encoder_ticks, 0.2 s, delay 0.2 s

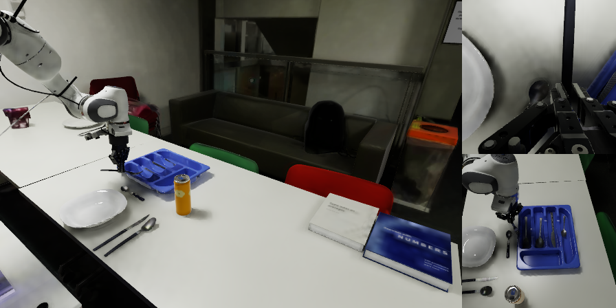R joints 30 28 -19 -116 13 136 66, 561 109 79, -10 -3 -99, 89 45 -10, 11. Camera 9 -831 626, 75 51 -42, 57 -82 3
2386,2367,1833,730,2197,3594,2802,11

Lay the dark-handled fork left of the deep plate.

2386,2162,1916,429,2104,3769,2370,0
